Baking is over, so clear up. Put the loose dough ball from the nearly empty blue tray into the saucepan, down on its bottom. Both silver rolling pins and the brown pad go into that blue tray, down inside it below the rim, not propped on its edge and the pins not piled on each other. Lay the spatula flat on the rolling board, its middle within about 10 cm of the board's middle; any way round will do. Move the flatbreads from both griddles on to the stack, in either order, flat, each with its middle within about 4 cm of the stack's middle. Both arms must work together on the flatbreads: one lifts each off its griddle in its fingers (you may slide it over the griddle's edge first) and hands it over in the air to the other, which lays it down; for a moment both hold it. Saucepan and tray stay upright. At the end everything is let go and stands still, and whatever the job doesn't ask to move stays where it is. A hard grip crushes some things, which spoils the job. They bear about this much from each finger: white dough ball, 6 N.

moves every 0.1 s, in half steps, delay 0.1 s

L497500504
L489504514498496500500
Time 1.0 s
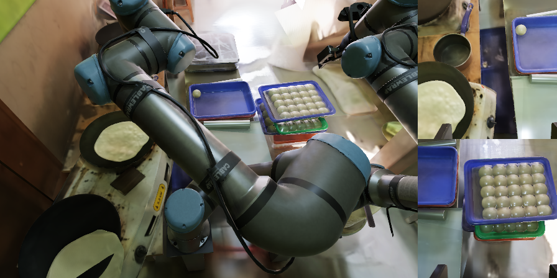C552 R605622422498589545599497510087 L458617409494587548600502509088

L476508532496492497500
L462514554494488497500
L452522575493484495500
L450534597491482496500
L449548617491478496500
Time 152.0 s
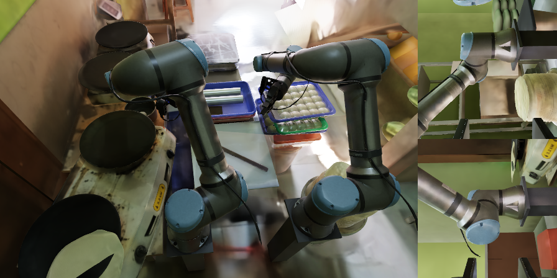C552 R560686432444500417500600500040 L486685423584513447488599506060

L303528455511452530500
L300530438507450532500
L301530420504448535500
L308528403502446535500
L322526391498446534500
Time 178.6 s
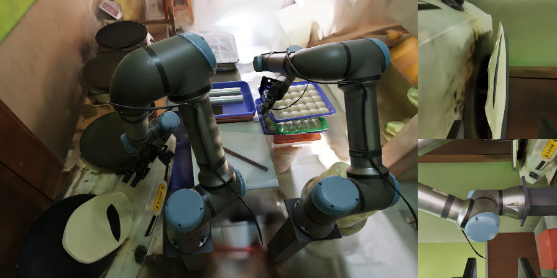C552 R560686431444500417500600500040 L421713355453524415488403479070

hold
hold
hold
hold
L495506493500500500489
L490512486500500500489
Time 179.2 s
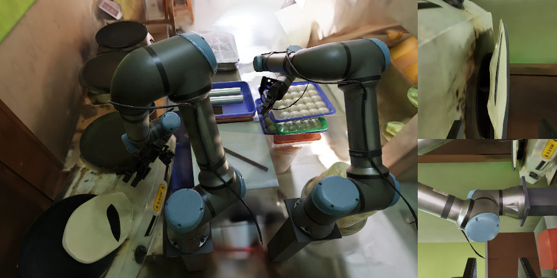C552 R560686431444500417500600500040 L421713355453525415488403479069

L487518479500500500479
L488518478500500500489
L488516478500500500484
L486512477498500500494
L486508477498500500495
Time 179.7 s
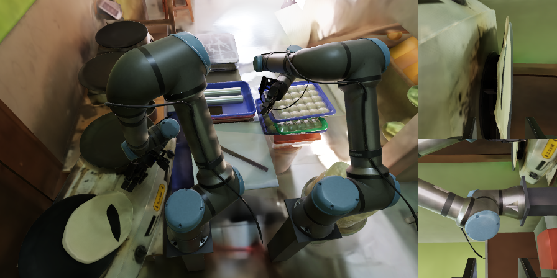C552 R560686431444500417500600500040 L418716351453525415488403478045

L486506475
L486504475
L488502476
L493500484
L493500484
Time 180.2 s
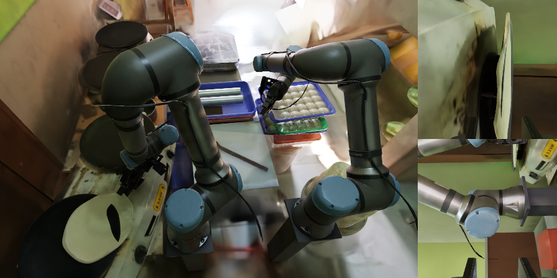C552 R560686431444500417500600500040 L415717346453524415488403479042

L490500486
L491502484
L495502491500500500460
L499502496500500500460
L500500498500500500460
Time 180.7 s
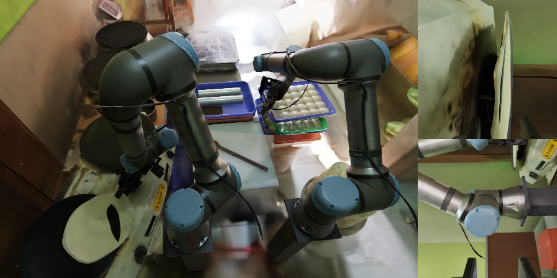C552 R560686431444500417500600500040 L414717343453524415488403479025

L500500500500500500475
L500500500500500500490
L500500500500500500495
L500500500500500500495
L500500500500500500495
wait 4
L500490500
L500480500
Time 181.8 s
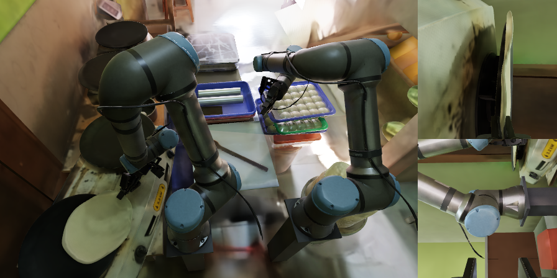C552 R560686431444500417500600500040 L414717343453524415488403479005

L500472502493500503495
L502470502489500506496
L501470506479500513496
L503470505473500516496
L499482506479500513497
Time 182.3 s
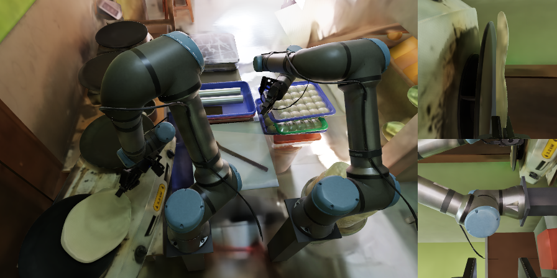C552 R560686431444500417500600500040 L414711343452514413493401488004

L500492502491500506497
hold
hold
hold
hold
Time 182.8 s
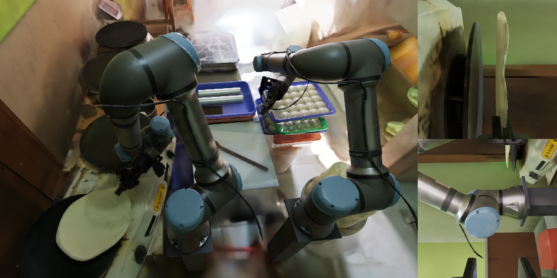C552 R560686431444500417500600500040 L414709344452507413497400494004

L501502504500498498497
L509502518502492498497
L522504538503482496497
L538500560505472495497
L555496579505464493497
L571486594505458493497
L587476607503456492497
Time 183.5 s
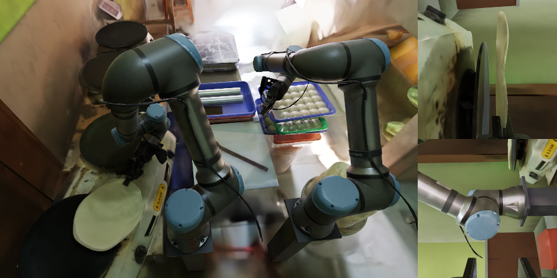C552 R560686431444500417500600500040 L423709358473512404494401490004

L600464613501454494497
L607454617501456494497
L604450610499458496497
L596452598498466498497
L578460577498474500497
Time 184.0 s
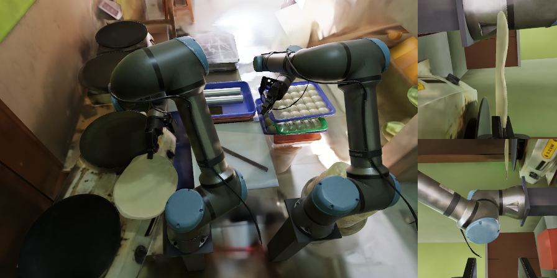C552 R560686431444500417500600500040 L444700381504513401494401487004

L552474550498484500497
L523488520498492498497
L507498505
hold
hold
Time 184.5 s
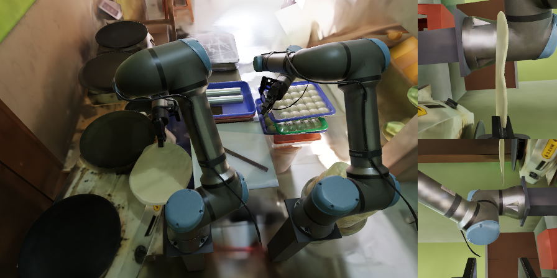C552 R560686431444500417500600500040 L453696389514512402494401488004

hold
L510498502500496500497
L535496508500490500497
L572494519498480500497
L608490531496470499497
L637486542494462499497
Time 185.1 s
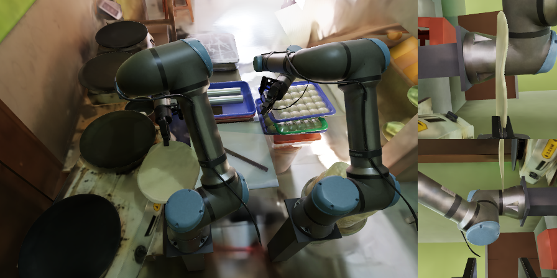C552 R560686431444500417500600500040 L461695391522511403495401488004

L655482554492456499497
L663478563490454500497
L662478571490454500497
L655478574489456502497
L639480573489458502497
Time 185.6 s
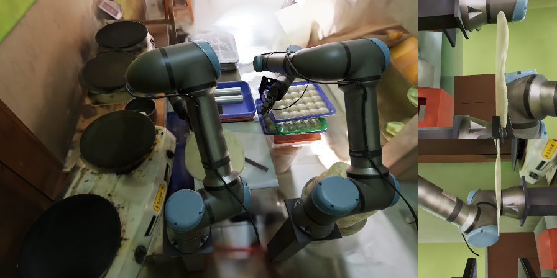C552 R560686431444500417500600500040 L499690406557504418498400494004

L618482568489464502497
L588486554492472501497
L555492534494482501497
L524496514496492499497
L506500503
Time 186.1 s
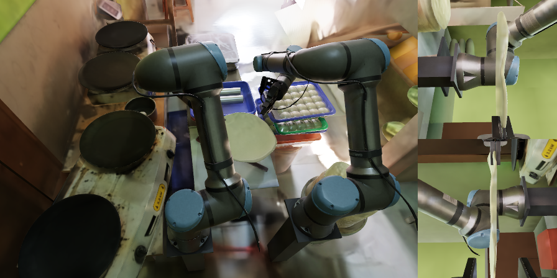C552 R560686431444500417500600500040 L517687417572500430500400500004

hold
hold
hold
R486500485
R458500448498500498500
R436500412497500495500
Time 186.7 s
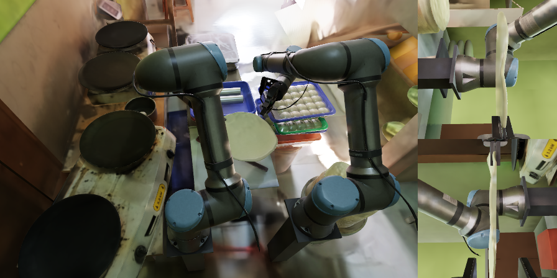C552 R558686428444500417500600500040 L518687417572499431500400500004

R444498415
R472498454
R492500488
hold
hold
